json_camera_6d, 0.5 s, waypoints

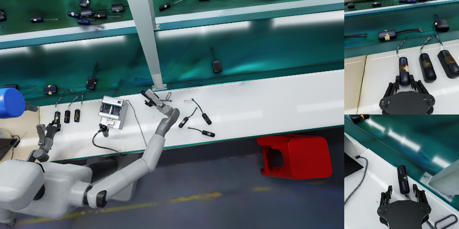R -156 -113 1415, -55 -40 73, 68 -73 11, 57. L -789 52 1399, 0 -79 62, 100 1 1, 28. Camera 1412, 0 -15 -99
{"right": {"position": [-0.156, -0.113, 1.415], "rotation": [-0.489, -0.558, -0.670, 0.676, -0.728, 0.112], "gripper": 0.057}, "left": {"position": [-0.789, 0.052, 1.399], "rotation": [0.009, -0.618, -0.786, 1.000, 0.007, 0.005], "gripper": 0.028}}

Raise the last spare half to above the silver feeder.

{"right": {"position": [-0.162, -0.118, 1.426], "rotation": [-0.488, -0.561, -0.669, 0.680, -0.725, 0.112], "gripper": 0.000}, "left": {"position": [-0.788, 0.051, 1.401], "rotation": [0.002, -0.620, -0.784, 1.000, 0.006, -0.002], "gripper": 0.043}}
